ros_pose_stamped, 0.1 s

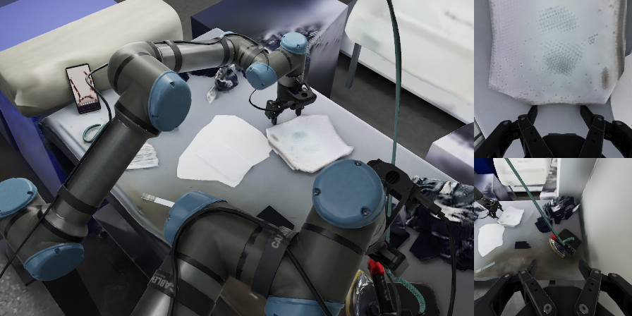R 374 -364 413, 45 1 -89, -1 -100 -1, 88. L 818 185 2, 0 0 -100, -96 27 0, 88. Camera -53 -508 1098, 44 47 -76, 73 -68 0
right_pose: {position: {x: 0.3744, y: -0.3639, z: 0.4130}, orientation: {x: -0.972, y: 0.004, z: -0.233, w: 0.006}}
right_gripper: {position: 0.0876}
left_pose: {position: {x: 0.8175, y: 0.1849, z: 0.0017}, orientation: {x: -0.604, y: 0.797, z: -0.001, w: 0.002}}
left_gripper: {position: 0.0875}

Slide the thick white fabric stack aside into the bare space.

left_pose: {position: {x: 0.8161, y: 0.1671, z: 0.0021}, orientation: {x: -0.589, y: 0.808, z: -0.001, w: 0.002}}
